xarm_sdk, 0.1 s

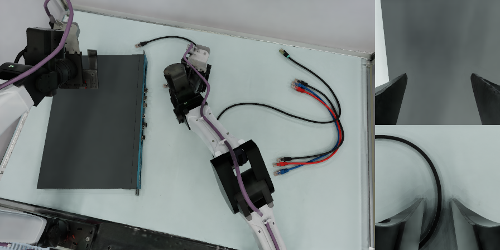R 576 13 18, 92 -16 -37, -17 -99 0, 40. L 425 340 137, 59 21 -78, 19 -97 -12, 88. Camera 155 -39 752, 29 7 -95, 20 -98 -1
right.set_servo_cartesian([576.3, 13.3, 18.3, 179.9, -68.3, -9.6])
right.set_gripper_position(387)
left.set_servo_cartesian([425.1, 339.8, 136.5, -171.5, -38.3, 5.8])
left.set_gripper_position(850)

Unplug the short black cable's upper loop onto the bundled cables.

right.set_servo_cartesian([576.5, 13.1, 18.3, 179.5, -68.4, -9.1])
right.set_gripper_position(388)
left.set_servo_cartesian([425.2, 339.8, 136.3, -171.5, -38.3, 5.8])
